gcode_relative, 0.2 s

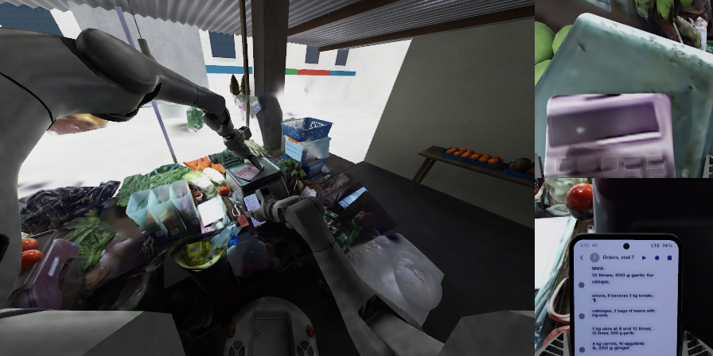R 436 89 175, 64 42 -65, 56 -83 0, 78. L 629 114 325, 44 -29 -85, -57 -82 -1, 112. Base. Camera -99 25 722, 83 0 -55, 0 -100 0

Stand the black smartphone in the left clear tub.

T1 G91 G1 X-4.2 Y-0.2 Z16.3 A0.6 B-1.1 C1.4 S71.7
T2 G91 G1 X-10.1 Y3.3 Z17.4 A1.6 B-0.7 C-2.2 S110.4
